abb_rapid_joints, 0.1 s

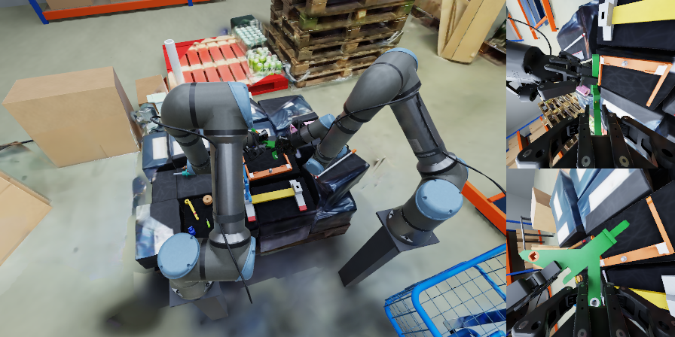R joints -53 -138 -120 28 115 64, 518 -33 210, 24 68 -70, -21 -67 -72, 26. L joints -101 -133 -122 27 60 -215, 559 18 256, 46 -60 -66, -1 74 -68, 28. Camera -264 245 1146, 59 -12 -79, -22 -98 -1
T_ROB_R: MoveAbsJ [-52.8,-137.9,-119.7,28.5,114.9,64.0], vmax, fine, tool0;
T_ROB_R: g_MoveTo 25.6;
T_ROB_L: MoveAbsJ [-101.1,-132.8,-121.5,26.7,60.1,-214.8], vmax, fine, tool0;
T_ROB_L: g_MoveTo 27.9;

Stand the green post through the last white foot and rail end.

T_ROB_R: g_MoveTo 0.1;
T_ROB_L: MoveAbsJ [-101.0,-132.9,-121.8,26.9,60.1,-214.8], vmax, fine, tool0;
T_ROB_L: g_MoveTo 28.3;
